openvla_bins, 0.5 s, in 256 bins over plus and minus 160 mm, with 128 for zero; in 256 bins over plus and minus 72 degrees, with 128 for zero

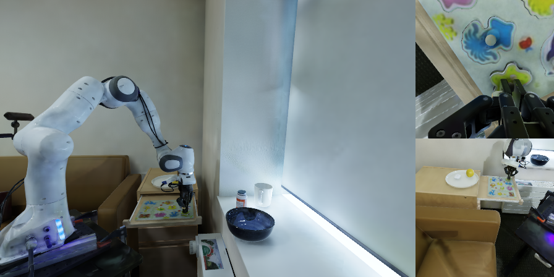R -119 380 1089, -3 99 14, 46 -11 88, 11. Camera 506, 0 -99 -13

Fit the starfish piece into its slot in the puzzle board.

128 130 128 128 128 128 0
